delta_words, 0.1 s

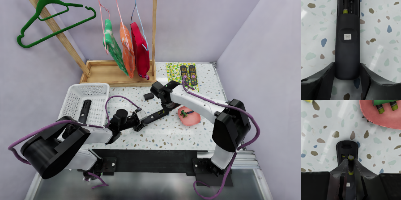R 114 632 274, 35 91 22, 45 4 -89, 9. L -35 683 213, 80 45 40, 46 -4 -89, 46. Camera 703, 0 88 47, 100 0 0

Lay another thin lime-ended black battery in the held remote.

R left 11 down 1 near 2 tipaway 1 cw 1 tipright 3 close 9 L right 0 tipaway 0 close 46
